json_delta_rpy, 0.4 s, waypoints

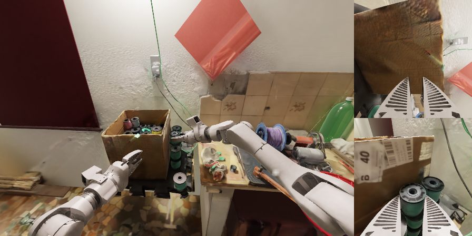R 581 35 136, 60 64 -48, 73 -69 0, 57. L 366 198 182, 93 -31 -18, 14 -14 98, 31. Base. Camera -118 27 613, 89 0 -45, 0 -100 0

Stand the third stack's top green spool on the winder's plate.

{"right": {"position": {"x": -1.5, "y": -0.7, "z": 5.4}, "rotation": {"roll": -0.3, "pitch": -0.2, "yaw": 0.2}, "grip": 0.14}, "left": {"rotation": {"roll": 0.0, "pitch": 0.1, "yaw": -0.1}}, "base": {"forward": 0.1, "left": -0.2, "turn_left": 0.0}}
